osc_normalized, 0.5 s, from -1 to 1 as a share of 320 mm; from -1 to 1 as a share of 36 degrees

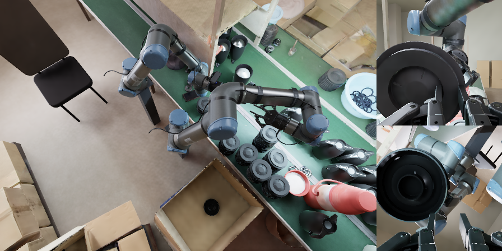R 294 -517 462, -23 96 -19, -77 -29 -56, 32. L 293 -418 451, 27 -94 19, -96 -28 1, 21. Camera -242 -622 1361, 23 27 -94, 76 -65 0

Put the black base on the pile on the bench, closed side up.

[0.001, -0.004, 0.003, 0.000, 0.000, 0.000, 0.29, 0.034, -0.016, -0.040, 0.090, 0.108, 0.038, 0.99]
